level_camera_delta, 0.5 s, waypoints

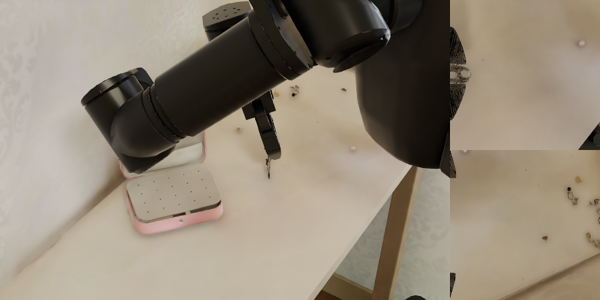R 354 872 1215, -37 84 40, 75 1 66, 92. L 91 904 1082, 29 96 5, 12 1 -99, 19. Camera 964, 0 64 77, 100 0 0

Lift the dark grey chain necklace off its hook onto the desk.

L547525496498522515497
